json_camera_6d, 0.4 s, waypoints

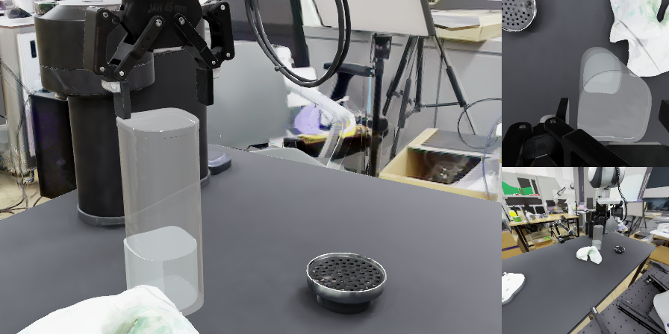R -85 -56 625, 1 94 34, -81 20 -55, 84. Camera 381, 0 -94 -34
{"arm": {"position": [-0.085, -0.056, 0.625], "rotation": [0.584, 0.270, -0.765, -0.812, 0.201, -0.549], "gripper": 0.084}}

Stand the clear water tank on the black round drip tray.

{"arm": {"position": [-0.092, -0.052, 0.631], "rotation": [0.556, 0.283, -0.781, -0.831, 0.184, -0.525], "gripper": 0.084}}
